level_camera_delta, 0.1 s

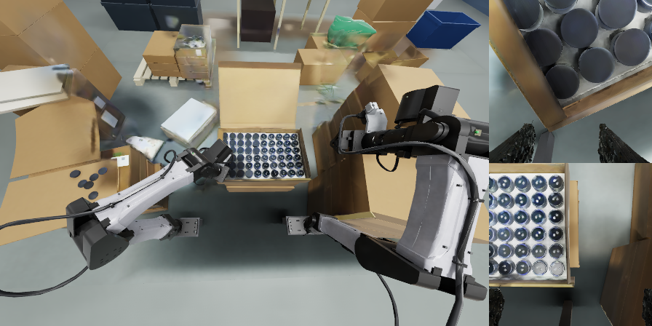R 348 418 221, -4 90 43, 100 4 1, 94. L -103 611 176, 11 98 18, 89 -2 -45, 45. Camera 752, 1 94 34, 100 -1 0

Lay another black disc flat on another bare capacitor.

R500500500 L447505489498483505499
